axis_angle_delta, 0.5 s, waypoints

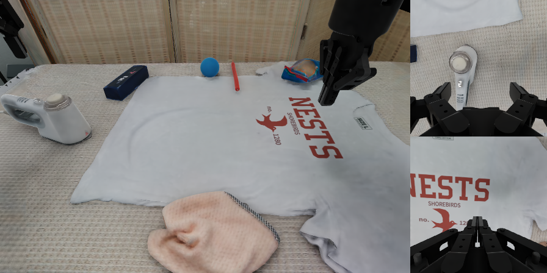R 434 -228 138, 0 1 -100, -100 -1 0, 1. L 458 338 197, 1 0 -100, -98 21 -1, 85. Camera 102 -15 346, 74 1 -67, -1 -100 -3

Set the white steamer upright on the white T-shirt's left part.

right position: 5.5 1.1 -7.2; rotation: -0.19 0.35 -0.92 0.7; gripper: 0.0
left position: 5.4 3.6 -6.0; rotation: 0.05 0.30 -0.95 3.0
